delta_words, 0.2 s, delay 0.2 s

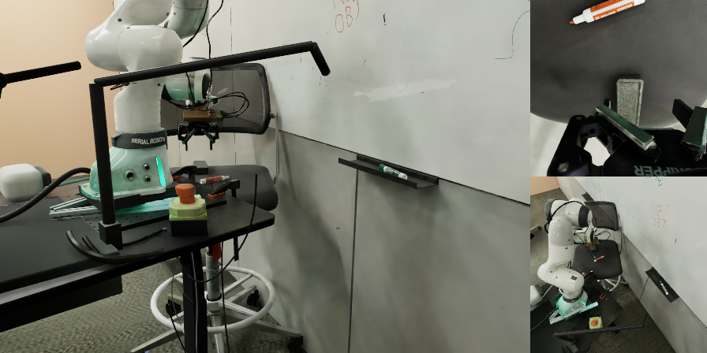R -253 369 1648, -5 99 16, -98 -1 -21, 89. Camera 385, 0 28 96, 100 0 0

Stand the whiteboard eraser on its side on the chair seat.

R right 3 up 1 away 4 ccw 1 tipright 1
